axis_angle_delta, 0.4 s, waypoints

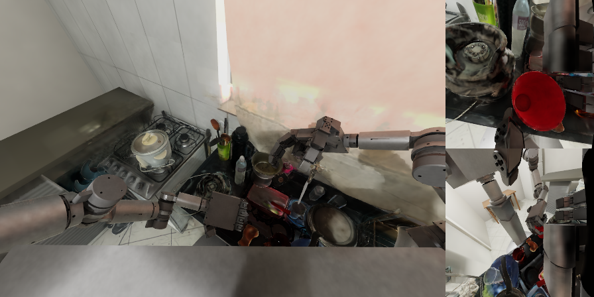R 320 -230 483, -77 50 -39, -43 4 90, 107, tips -104 -22 158, -169 -135 148, -148 -159 148, -51 -80 42, -34 -101 42. L 270 -6 146, 46 9 -88, 41 -91 12, 69, tips -106 40 152, -144 126 142, -116 141 145, -46 83 41, -29 103 40. Base. Camera 36 1 894, 66 1 -75, 1 -100 -1

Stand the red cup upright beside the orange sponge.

right position: 0.0 0.0 0.0; rotation: 0.18 0.91 -0.37 0.1; gripper: 10.5; thumb: 0.0 0.0 0.0; index: 0.0 0.0 0.0; middle: 0.0 0.0 0.0; ring: 0.0 0.0 0.0; little: 0.0 0.0 -0.1
left position: 0.1 -0.1 -0.4; rotation: -0.68 0.70 -0.24 0.7; gripper: 6.0; thumb: -0.1 -0.1 0.0; index: 0.0 0.0 0.0; middle: 0.0 0.0 0.0; little: 0.0 0.0 0.0
base: 0.0 0.0 0.0
